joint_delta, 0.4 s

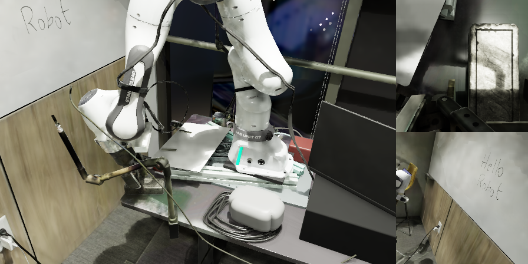R joints 48 23 -8 -140 11 141 5, 279 247 26, -33 -17 -93, -43 90 -1, 73. Camera -249 947 790, 36 -76 -55, -90 -43 0

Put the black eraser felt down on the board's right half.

R491510508501518510492499
